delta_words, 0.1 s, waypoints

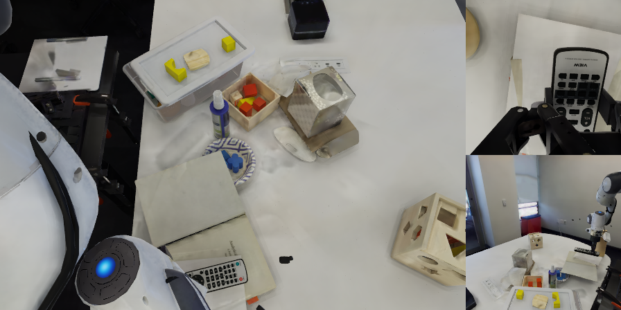R -126 676 27, 2 100 -2, -28 3 96, 49. Camera 783, -1 90 44, 100 1 0

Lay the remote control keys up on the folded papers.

R left 2 down 4 near 1 tipaway 1 tipleft 1 close 41
